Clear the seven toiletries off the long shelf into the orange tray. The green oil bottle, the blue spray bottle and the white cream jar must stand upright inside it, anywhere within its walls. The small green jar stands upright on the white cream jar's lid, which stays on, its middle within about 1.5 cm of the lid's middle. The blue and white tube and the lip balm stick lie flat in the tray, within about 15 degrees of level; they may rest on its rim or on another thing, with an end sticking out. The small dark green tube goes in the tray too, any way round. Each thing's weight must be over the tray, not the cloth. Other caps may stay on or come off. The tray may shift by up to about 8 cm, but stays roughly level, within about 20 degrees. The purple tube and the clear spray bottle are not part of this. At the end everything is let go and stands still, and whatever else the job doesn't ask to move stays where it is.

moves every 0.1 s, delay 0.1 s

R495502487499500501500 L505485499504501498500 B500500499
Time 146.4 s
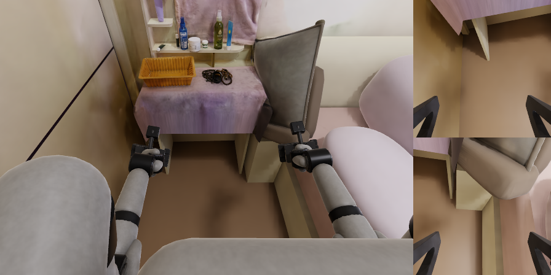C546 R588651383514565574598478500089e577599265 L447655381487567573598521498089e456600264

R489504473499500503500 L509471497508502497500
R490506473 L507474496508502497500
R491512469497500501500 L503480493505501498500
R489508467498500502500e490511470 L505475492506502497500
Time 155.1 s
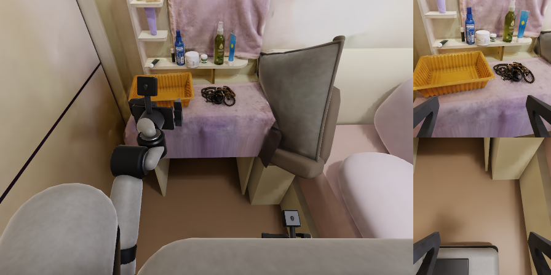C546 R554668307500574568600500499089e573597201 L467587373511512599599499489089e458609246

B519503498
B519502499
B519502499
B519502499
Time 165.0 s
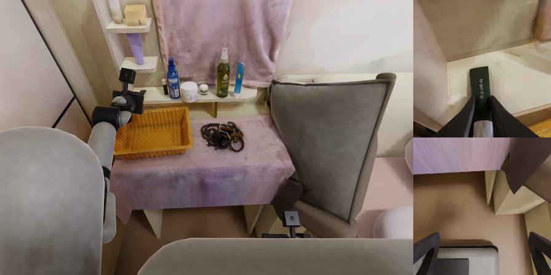C546 R555672308499574568600500500089e576601202 L435615411510538592598510485016e445594280

L502500500500500499486
L502501500500500499486
L502495500
L501489500
L500482491
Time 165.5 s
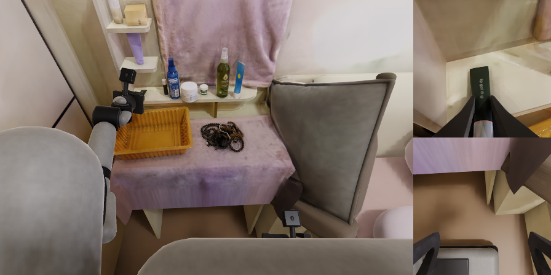C546 R555672308499574568600500500089e576601202 L435615411510538592598510485015e445594280

L498477482
L496486487
L496501494
L499504497
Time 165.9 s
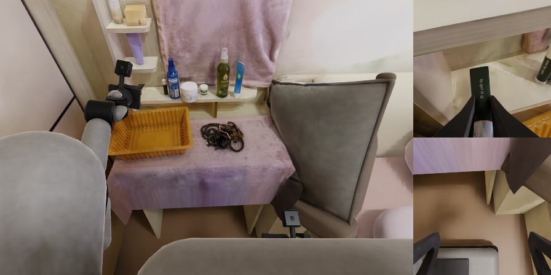C546 R555672308499574568600500500089e576601202 L436607407511537592598510484015e444595277

L499503498
L500502499
hold
hold
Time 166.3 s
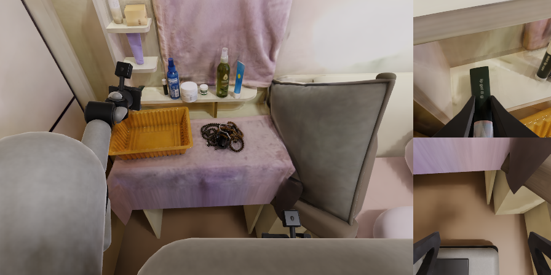C546 R555672308499574568600500500089e576601202 L436608407511537592598509484015e443596276

L505501485497507499490
L511502471495514497490
L507502476496511498490
L509510480496509499490
L522514479495512498490
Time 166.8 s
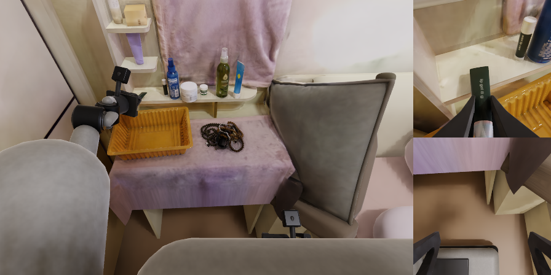C546 R555672308499574568600500500089e576601202 L439610398525542587595505471015e438596270

L524515478495512498490
L523522483495512498490
L525525488496513497490
L525523491496513497490
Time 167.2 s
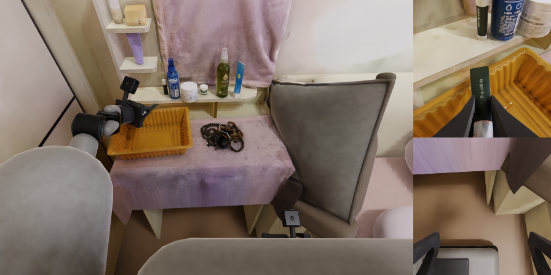C546 R555672308499574568600500500089e576601202 L449617391541547579589499454015e436596266

L521526495495512498490
L519525500496512498490
L515519503498510499490
L511510504499507499490
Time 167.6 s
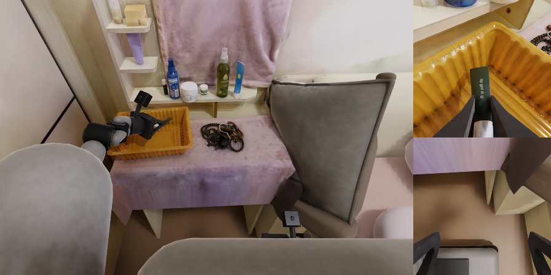C546 R555672308499574568600500500089e576601202 L458629388555550566580491440015e435595267

L508509504499507499490
L508509504499508499490
L506508503499506499490
L506504503500505499490
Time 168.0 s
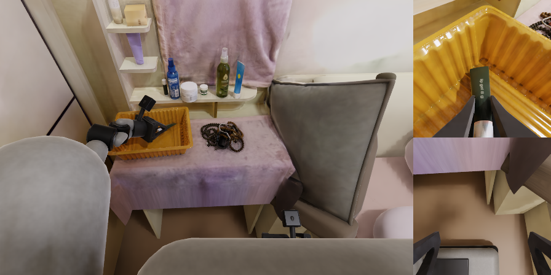C546 R555672308499574568600500500089e576601202 L460635389562552559574488433015e435593271

L506503503500505499490
L505505503500504499490
L505504503500504500490
L506504502500505500490
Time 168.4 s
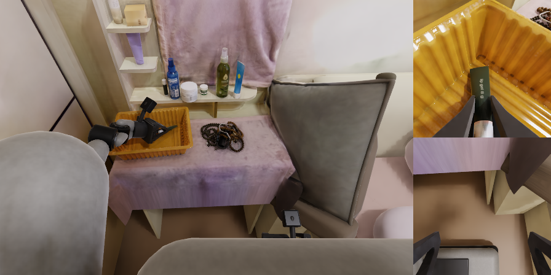C546 R555672308499574568600500500089e576601202 L461637389565552555570486430015e436592274

L506504501500504500490
L504502501
L504502500
L504502500
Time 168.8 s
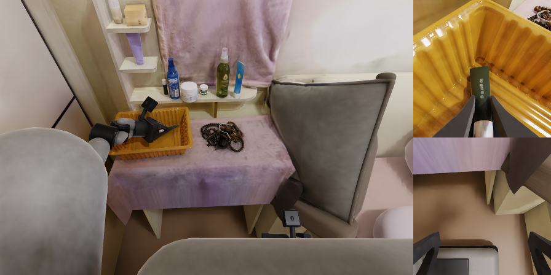C546 R555672308499574568600500500089e576601202 L461637390567552553568487428015e437591276

L504501500
L503502500
L502502499
L502501499
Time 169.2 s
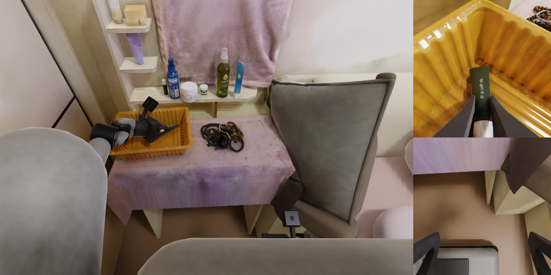C546 R555672308499574568600500500089e576601202 L462638390567551553567487427015e437591276

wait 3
L501501499500500499515
L501501499500500499515
L500500499500500500513
L498497502
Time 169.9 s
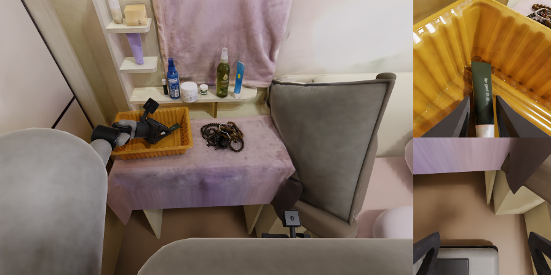C546 R555672308499574568600500500089e576601202 L463639389568551552567486427027e437591276

L497497502
L498497502
L498498502
L494486498503492500500
